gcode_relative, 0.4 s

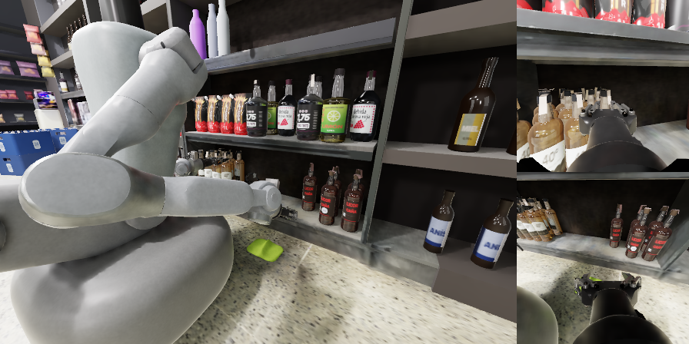R 300 -342 127, 78 20 -59, 27 -96 3, 97. L 586 210 234, 99 -17 0, -17 -99 0, 28. Camera -320 -655 517, 79 54 -29, 56 -83 0

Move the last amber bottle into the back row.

T2 G91 G1 X-0.5 Y-0.5 Z-0.5 A0.0 B0.0 C0.0 S0.0
